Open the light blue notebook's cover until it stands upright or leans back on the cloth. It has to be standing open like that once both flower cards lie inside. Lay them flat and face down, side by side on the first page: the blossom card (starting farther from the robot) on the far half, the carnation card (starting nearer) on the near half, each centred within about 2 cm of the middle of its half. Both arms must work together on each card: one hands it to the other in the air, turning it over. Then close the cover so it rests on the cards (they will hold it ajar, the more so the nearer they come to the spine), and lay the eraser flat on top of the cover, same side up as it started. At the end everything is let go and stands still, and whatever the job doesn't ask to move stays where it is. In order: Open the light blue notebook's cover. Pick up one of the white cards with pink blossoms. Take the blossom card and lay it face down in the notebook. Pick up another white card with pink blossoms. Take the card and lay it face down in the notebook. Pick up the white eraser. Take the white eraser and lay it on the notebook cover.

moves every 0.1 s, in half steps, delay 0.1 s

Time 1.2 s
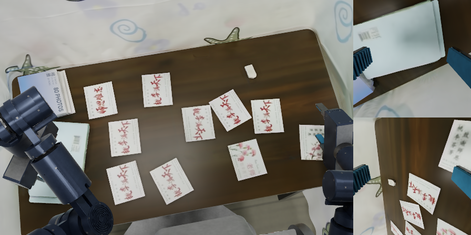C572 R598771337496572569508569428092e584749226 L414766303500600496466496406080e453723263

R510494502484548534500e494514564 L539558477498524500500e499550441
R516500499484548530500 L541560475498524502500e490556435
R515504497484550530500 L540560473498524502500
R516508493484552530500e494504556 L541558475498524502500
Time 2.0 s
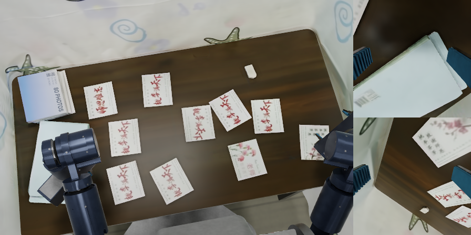C572 R608774335508588547425536444092e576750253 L430786293498600494438494421080e453738241

R503516482481552525500e513502549
R502516480480550523500
R495514481480550523500
R487512479479552525500
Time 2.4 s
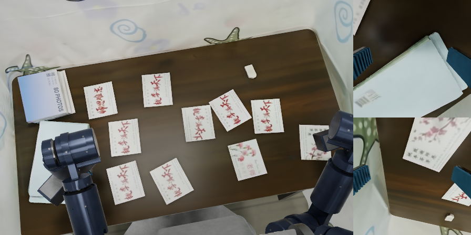C572 R609777331507594532405517473092e576749263 L430786294498600494438494421080e453738241

R482510478479550525500e496488546
R486506489487526514500e504496525 Le490506498
R494502497 Le492506499
R494500499
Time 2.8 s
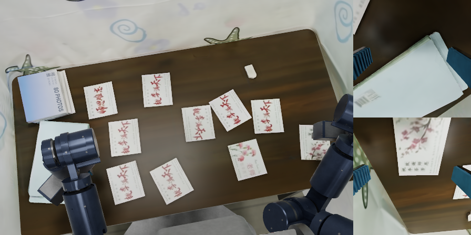C572 R607779328501598518400500505092e575746272 L430786294498600494439494421080e452739241

R494500499
R494500499
R494502499
R496502499
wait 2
L484524489500506500500
L470550476500514500500
L475550479500510500500
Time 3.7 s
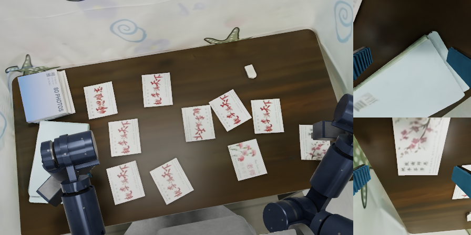C572 R607779328501598518400500504092e575746272 L429788293498600494437494423080e450740240

L490538490
L497524495
L498514498
L500506500
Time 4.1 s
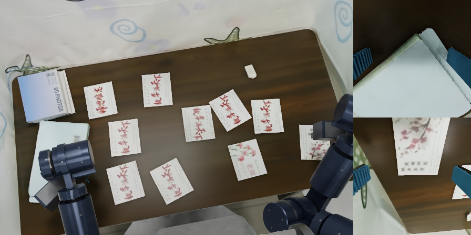C572 R607779328501598518400500504092e575746272 L425796291498600495433495426080e448743235

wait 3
L500502500
L498504500
L500504500
L500504500
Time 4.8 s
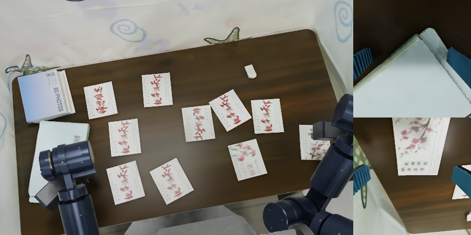C572 R607779328501598518400500504092e575746272 L425797291498600494433495426080e447743235

L500504500
L500504500
L500504500
L500506500
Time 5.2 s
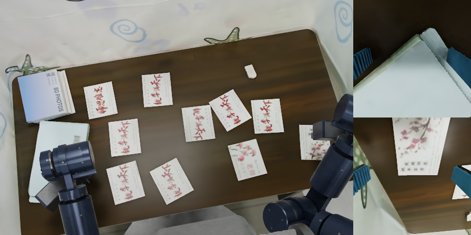C572 R607779328501598518400500504092e575746272 L425798291498600494433495426080e447744235

L500504500
L500504498
L500506498
L500504500
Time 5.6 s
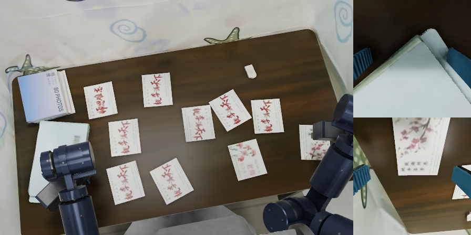C572 R607779328501598518400500504092e575746272 L425799290498600494433495426080e447744234

L500504500
L500506500
L500504500
L500500500
